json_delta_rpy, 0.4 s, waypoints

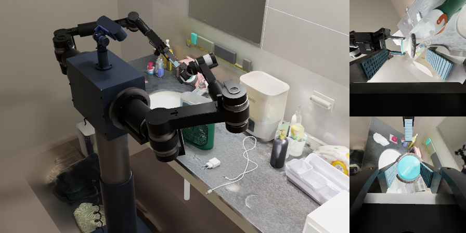R 468 79 386, 47 70 -53, 83 -14 55, 47. L 466 166 409, 16 -88 -45, 54 46 -71, 79. Camera -590 -1270 1310, 49 67 -56, 81 -59 0

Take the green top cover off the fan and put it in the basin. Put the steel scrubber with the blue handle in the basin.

{"right": {"position": {"x": 0.2, "y": -0.3, "z": 0.0}, "grip": 0.48}, "left": {"position": {"x": 13.0, "y": -58.1, "z": -30.7}, "rotation": {"roll": 0.0, "pitch": 0.0, "yaw": -0.1}, "grip": 0.83}}
